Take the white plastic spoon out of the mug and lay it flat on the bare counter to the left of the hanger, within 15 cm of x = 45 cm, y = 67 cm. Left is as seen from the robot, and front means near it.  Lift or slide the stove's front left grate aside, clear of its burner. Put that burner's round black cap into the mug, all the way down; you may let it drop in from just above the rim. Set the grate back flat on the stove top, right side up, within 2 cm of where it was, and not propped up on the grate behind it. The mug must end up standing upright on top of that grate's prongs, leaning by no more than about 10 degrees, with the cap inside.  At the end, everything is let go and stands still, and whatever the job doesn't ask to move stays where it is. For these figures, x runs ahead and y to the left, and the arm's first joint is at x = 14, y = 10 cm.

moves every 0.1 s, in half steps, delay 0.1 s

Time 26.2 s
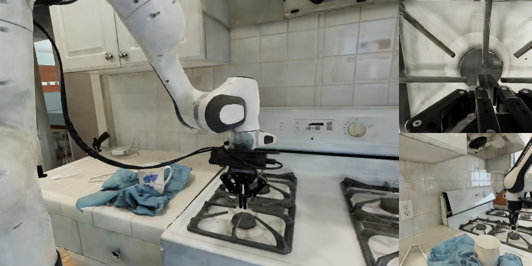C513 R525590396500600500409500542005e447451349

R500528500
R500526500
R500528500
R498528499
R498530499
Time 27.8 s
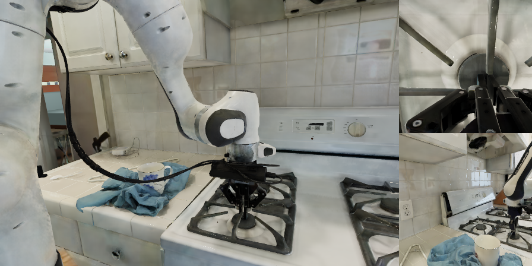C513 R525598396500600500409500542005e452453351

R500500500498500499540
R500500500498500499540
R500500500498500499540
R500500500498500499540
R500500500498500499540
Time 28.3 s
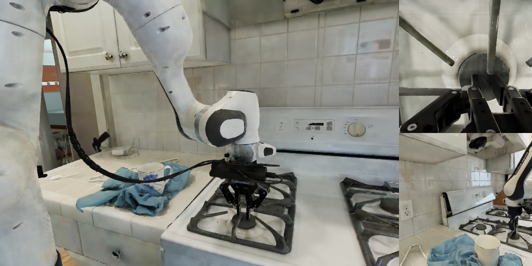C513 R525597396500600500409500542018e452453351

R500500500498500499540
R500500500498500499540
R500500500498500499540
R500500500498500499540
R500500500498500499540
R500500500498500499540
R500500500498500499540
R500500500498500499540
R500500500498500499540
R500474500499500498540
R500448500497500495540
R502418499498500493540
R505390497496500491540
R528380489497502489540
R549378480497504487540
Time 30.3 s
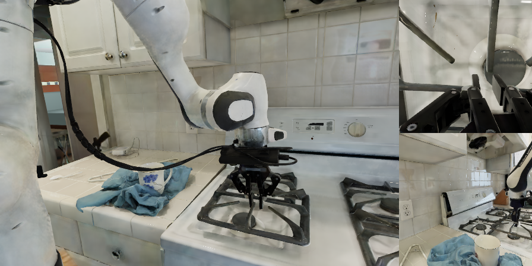C513 R536586389506600498410506543019e449452348

R614454462496498491540
R615456464496498491540
R617454465496498491540
R617454465496498491540
R618452463494498490540
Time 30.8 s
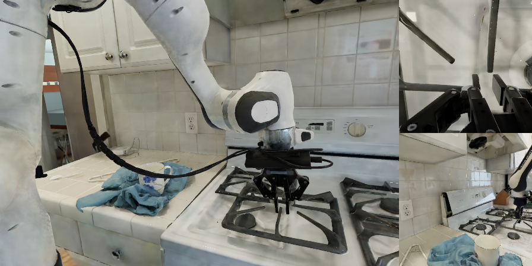C513 R552587382510600497410510543019e456455348

R616452463494498490540
R616450463496498491540
R616450461496498491540
R612452462496498493540
R590452472496498493540
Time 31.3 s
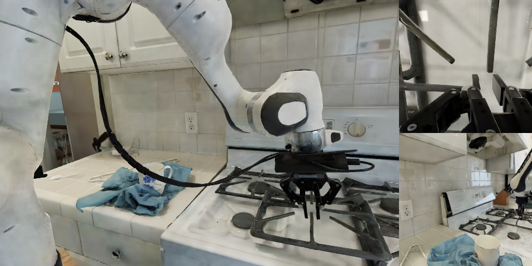C513 R566587376513599496410513543019e463459349

R573466482497498495540
R558478491497498495540
R549480494499498496540
R542482497499498496540
R537478500500498494540
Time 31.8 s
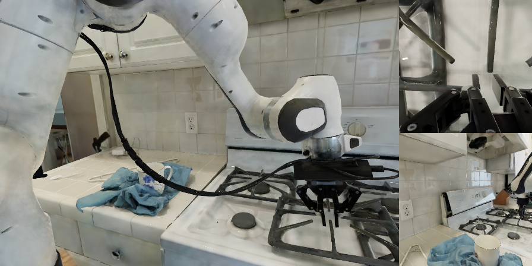C513 R573591372513599494410514542019e469463349

R535474501500498494540
R531474500500498494540
R529480499500498494540
R529484499500498494540
R529490499500498494540
R529494499500498494540
R527494499499498496540
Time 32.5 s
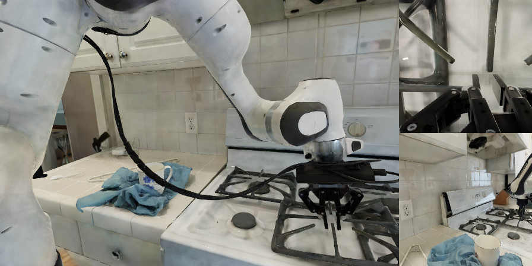C513 R575592372514599494410515542019e470465350

R527494499499498496540
R527494499499498496540
R527494499499498496540
R527494499499498496540
R527494499499498496540
R527494499499498496540
R523494500499500496540
R515494500501500496540
R508496502501500498540
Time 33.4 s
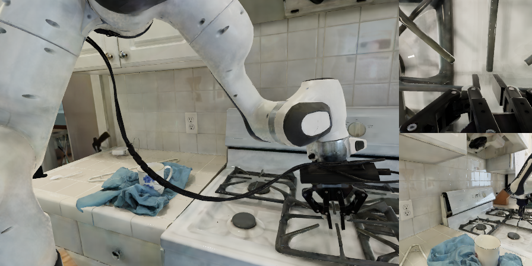C513 R577592372515599494411516542019e471465350

R503496503501500498540
R501496504501500498540
R501496504500500500540
R501496504500500500486
R501496504500500500486
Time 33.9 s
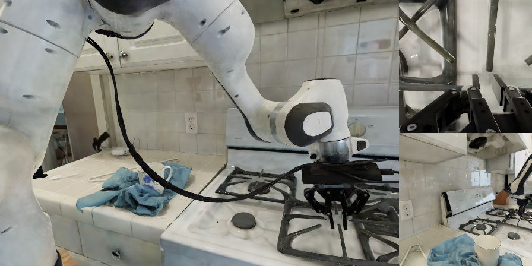C513 R578592371515599494411516542019e471466350

R499496504500500500486
R498496506
R498496506
R498496506
R497496505500500500487
R485506500
R480512497
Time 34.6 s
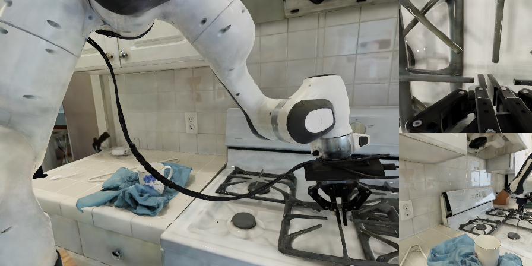C513 R580590373518598495411518541005e471466350

R500500500500500500500
hold
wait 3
R498472499
R498442499
R482420506501500502514
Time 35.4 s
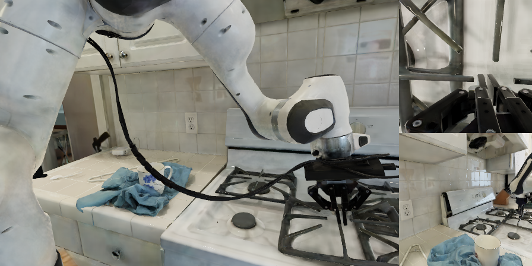C513 R581589373518598495411518541005e470465350

R467402508501500504506
R441418519502500509516
R414446527503500513507
R392480531504500516522
R382502533504502518513
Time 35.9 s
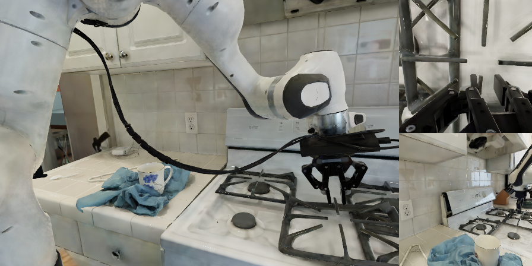C513 R577577376516599496410516540023e465460349

R376508531506504518524
R376506531506508518516
R378502532506508516522
R378500532506508516517
R377502533507508514517
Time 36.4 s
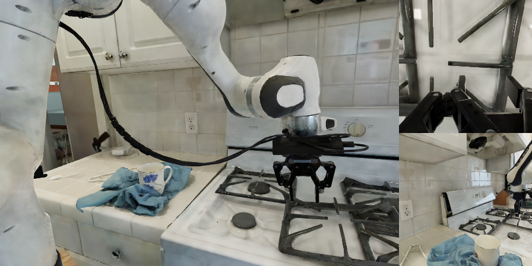C513 R558580383507600497408507538058e458456348

R378506532505508512509
R380508532505508512515
R384512531504510509506
R411506522505510505506
R423506519503510503510
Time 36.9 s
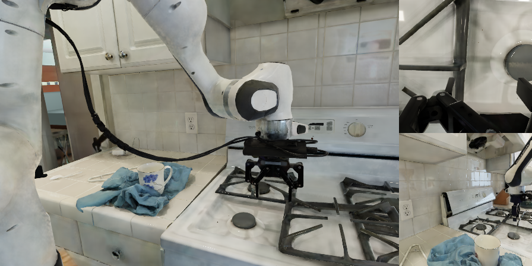C513 R541583390500600498408501538074e453453348

R431506517504508501510
R433506517504508499507
R443504514504508499500
R449502513504508499500
R454500508504508499500
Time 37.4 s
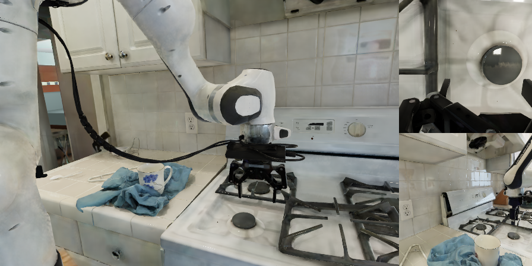C513 R533586394499600498408500538084e449452348

R459500508504508499500
R461500506504510499500
R463498507504510499500
R463498507502510499500
R463498509502508501500
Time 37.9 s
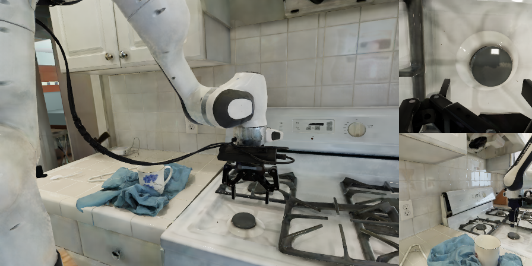C513 R529587395500600499408500539084e448451348

R467496506502508501500
R472494503502508499500
R480494499502508499500
R482492497502508499500
R482492497502508499500
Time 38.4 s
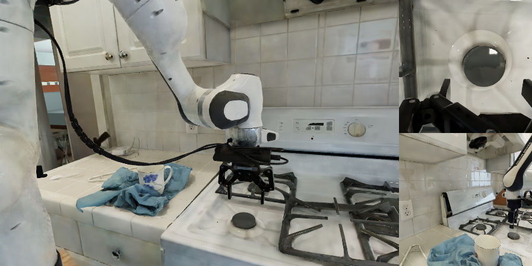C513 R527588396499600499408500539084e447451348

R482492497502508499500
R484492498502506499500
R488494499
R492496500
hold
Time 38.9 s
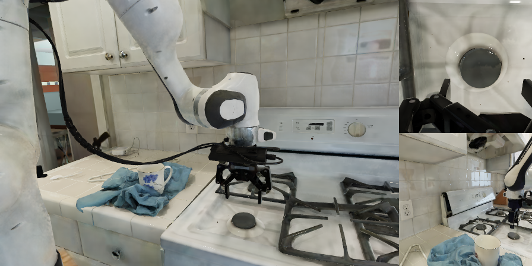C513 R525587396500600499409501542084e445450347

hold
R503502503
R503502503
R503502503
R504502501
R504502501
R504502501
R504502501
R504502501
R504502501
R504502501
R504502501
R504502501
R504502501
R504502501
hold
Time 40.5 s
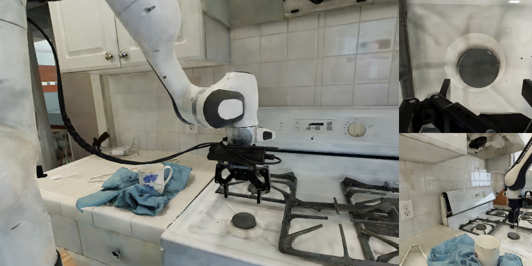C513 R525587396500600500409500542084e445450347

hold
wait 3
R499520498
R499540498
R500556500
R499562498
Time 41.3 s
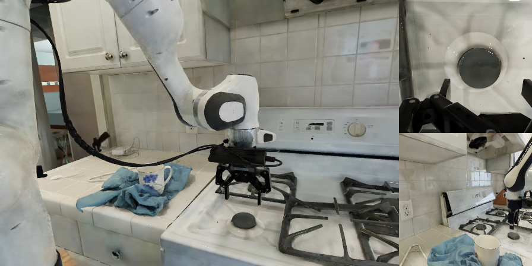C513 R525589396500600500409500542084e447451348

R499556498
R499538498
R501528498
R501522498
R501520498
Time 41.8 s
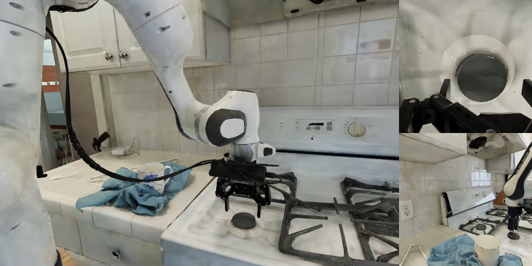C513 R525598396500600500409500542084e452454351

R501520498
R501520498
R501522496
R501518496
R501512496
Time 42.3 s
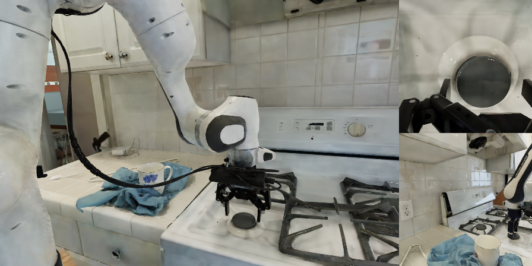C513 R525601396500600500409500542084e454455352

R503506497
hold
hold
hold
hold
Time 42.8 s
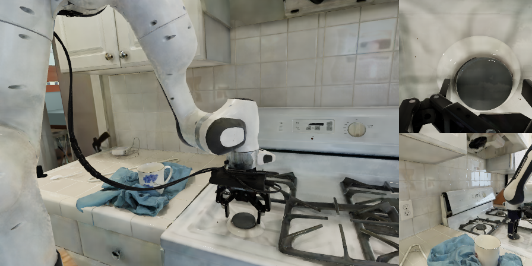C513 R525602396500600500409500542084e455455353

hold
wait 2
R499500498500500500460
R499500498500500500460
R499500498500498500460
R499500498500498500460
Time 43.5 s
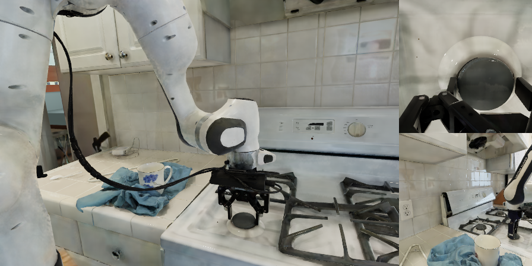C513 R525602396500600500409500542070e455455353

R496502501499498502460
R496502501499500502460
R495502503499500502460
R496502501
R496502501
R496502501
R496502501
R496502501
R496502501
R496502501
R496502501
R496502501
R496502501
R496502501
R496502501
R491472502
R489442503
R477406510
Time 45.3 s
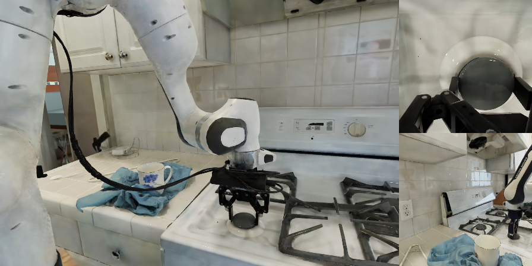C513 R525602396500600500409500542068e454455352

R466372518
R454366525
R440376530503504497490
R425400532503506495490
R412422535503508497490
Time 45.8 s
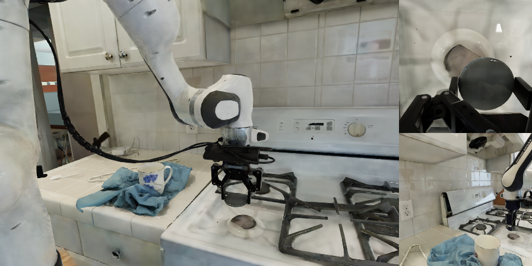C513 R520586400498600499408499539068e444450348

R406434535503508497490
R405436537502508499490
R408436535503508497490
R412434536503508497490
R412434536503508497490
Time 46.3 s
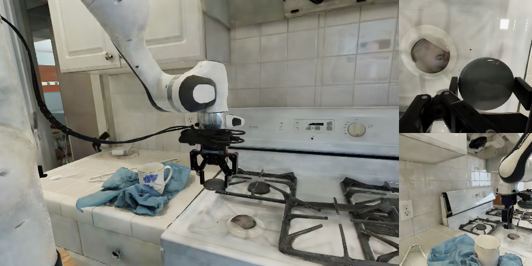C513 R503577409499600498408499539068e431446343

R412434536505508497490
R410436536505508497490
R410438536505508497490
R408446535505508497490
R407452537505508497490
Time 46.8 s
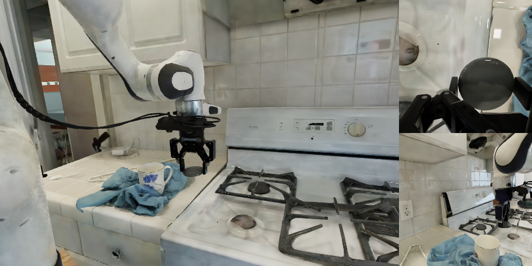C513 R488569416499600498408500538068e422445339

R407462539505508497490
R407470539504508499490
R407478539504508499490
R409486540504508499490
R435486526502508499490
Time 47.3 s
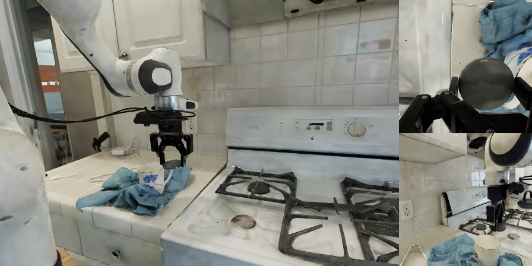C513 R473567424499600498408500538068e417444337

R442490524505510497490
R449492522505510497490
R450492524505508497490
R459492522507508498490
R465492522507508498490
